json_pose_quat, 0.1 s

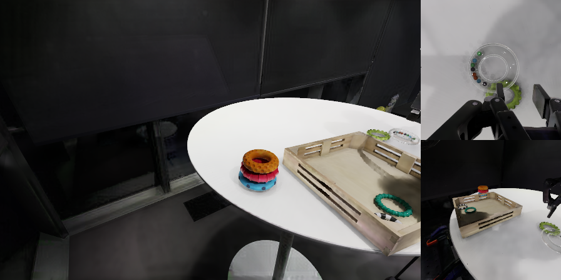R 469 -269 100, 10 4 -99, -10 99 3, 38. Camera 278 557 360, 77 -42 -48, -50 -86 -4
{"arm": {"position": [0.469, -0.269, 0.100], "rotation": [0.053, -0.051, 0.997, 0.018], "gripper": 0.038}}

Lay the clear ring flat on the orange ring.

{"arm": {"position": [0.472, -0.300, 0.099], "rotation": [0.069, -0.024, 0.997, 0.032]}}
